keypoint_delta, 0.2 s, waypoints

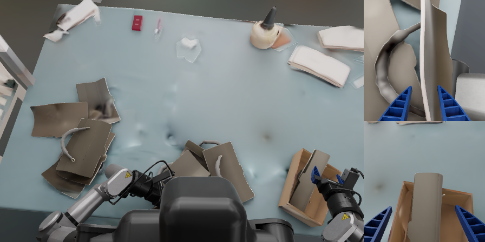R 579 1048 254, 19 60 78, 94 13 -33, 89. L -19 1186 173, 73 64 -23, 22 -55 -81, 36. Camera 1252, 1 91 41, 100 -1 0

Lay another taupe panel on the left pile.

R500500500496499502504501499 L505503499499503504501498496
